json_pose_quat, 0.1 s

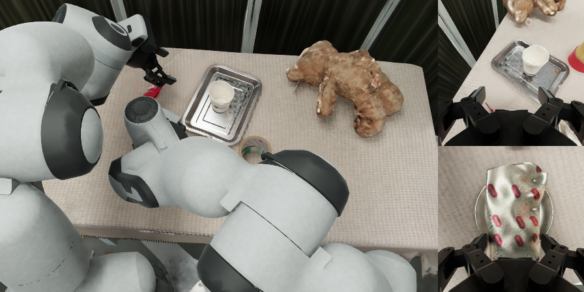R 357 201 44, 0 -1 -100, -39 -92 0, 85. L 598 203 166, 23 -60 -77, -93 -36 0, 85. Camera -5 25 1069, 39 2 -92, 9 -100 2
{"right": {"position": [0.357, 0.201, 0.044], "rotation": [0.003, 0.980, -0.197, 0.002], "gripper": 0.085}, "left": {"position": [0.598, 0.203, 0.166], "rotation": [0.194, 0.777, -0.530, 0.279], "gripper": 0.085}}

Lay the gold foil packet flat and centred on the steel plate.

{"right": {"position": [0.353, 0.198, 0.052], "rotation": [0.003, 0.981, -0.196, 0.000]}, "left": {"position": [0.599, 0.203, 0.167], "rotation": [0.193, 0.777, -0.530, 0.280]}}
